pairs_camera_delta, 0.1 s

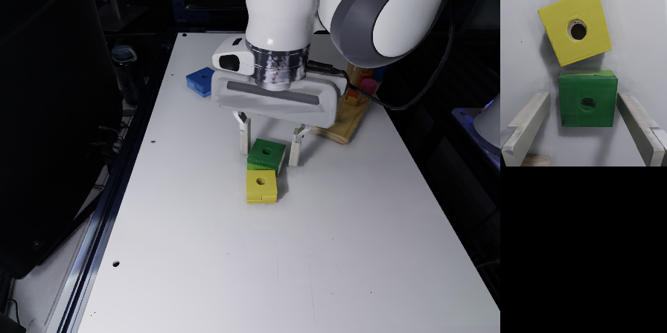R 36 -24 555, -1 69 73, -95 -23 20, 78. Camera 412, 1 -69 -73

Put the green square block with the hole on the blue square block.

position x=-7 y=+5 z=+5 rotation rx=+0.1 ry=+0.0 rz=+0.3
